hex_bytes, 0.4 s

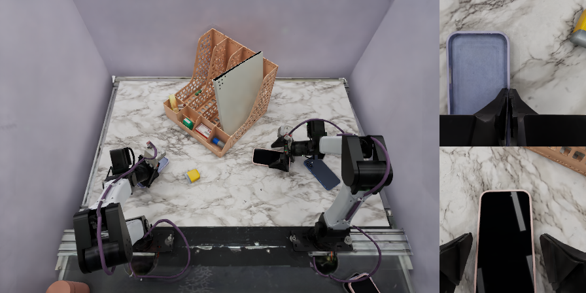R 217 922 493, -89 43 17, 18 -1 98, 84. L -237 923 413, 44 68 59, 79 3 -62, 1. Camera 958, 1 87 50, 100 -1 0

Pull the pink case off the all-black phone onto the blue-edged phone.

8038067FE80080080000D8007FE7FB801814808B0A
